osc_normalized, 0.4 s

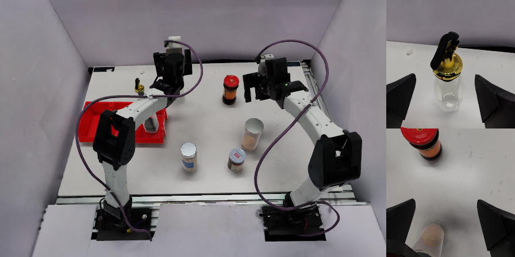R 426 -209 195, 73 17 -67, 22 -97 0, 86. L 553 116 243, 98 11 -19, 11 -99 -1, 86. Camera -199 17 952, 53 3 -85, -1 -100 -4

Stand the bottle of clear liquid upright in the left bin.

[0.000, 0.000, 0.000, 0.000, 0.000, 0.000, -0.99, 0.068, -0.003, -0.033, -0.010, 0.007, 0.012, -1.00]
